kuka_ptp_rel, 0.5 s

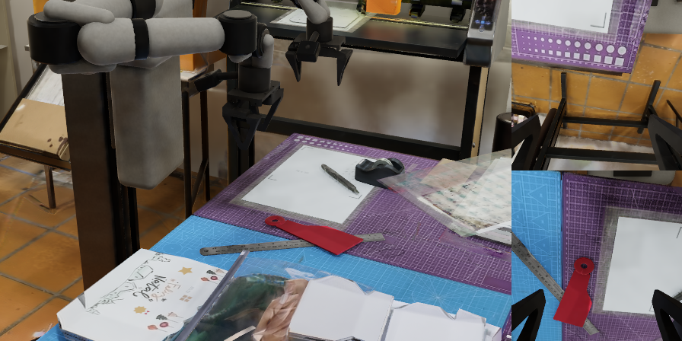R joints -44 86 -28 -137 -1 -51 -90, 343 -185 159, -3 0 -100, 0 100 0, 89. L joints -81 80 -74 -143 6 55 -73, 352 195 146, 1 3 -100, -100 -3 -1, 89. Torso joints 529. Base. Camera 845 -1470 738, -33 84 -43, 93 36 0

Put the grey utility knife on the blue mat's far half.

SET_base({forward 24.0, left -1.5, turn_left 0.07})
